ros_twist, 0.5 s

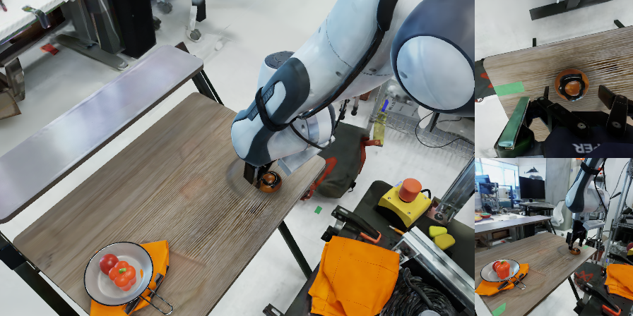R 550 -132 35, 2 0 -100, 15 99 1, 83. Camera 233 384 830, 40 -50 -77, -78 -63 0

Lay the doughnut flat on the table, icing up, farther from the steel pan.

twist: {linear: {x: 0.000, y: 0.000, z: 0.100}, angular: {x: 0.00, y: 0.01, z: 0.00}}
gripper: {position: 0.083}
